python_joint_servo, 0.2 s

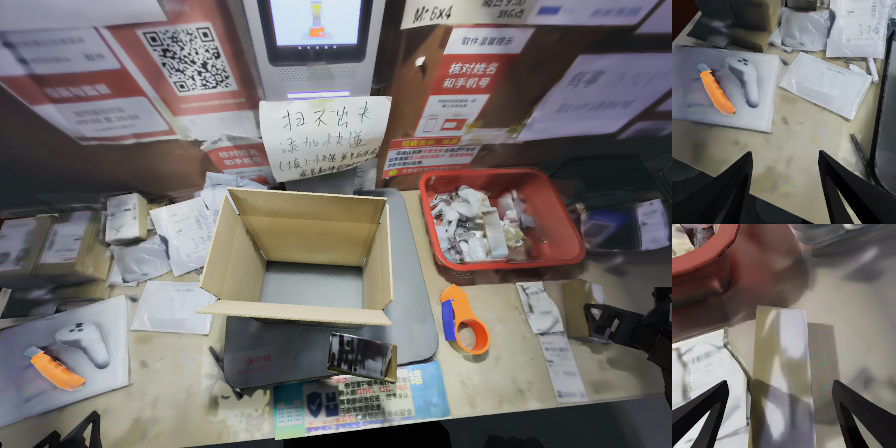R joints -11 44 7 -81 -45 -16 52, 462 -506 89, 59 -18 -79, -29 -96 0, 81. L joints -12 -29 39 114 32 5 -73, 305 529 202, 64 30 -70, 43 -90 0, 52. Camera 393 145 714, 44 -4 -90, -3 -100 3
right.servo_j([-0.189, 0.775, 0.126, -1.420, -0.781, -0.273, 0.901])
right.gripper.move(0.081)
left.servo_j([-0.213, -0.512, 0.682, 1.989, 0.564, 0.082, -1.278])
left.gripper.move(0.052)

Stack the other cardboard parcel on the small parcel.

right.servo_j([-0.195, 0.766, 0.134, -1.386, -0.781, -0.252, 0.871])
right.gripper.move(0.082)
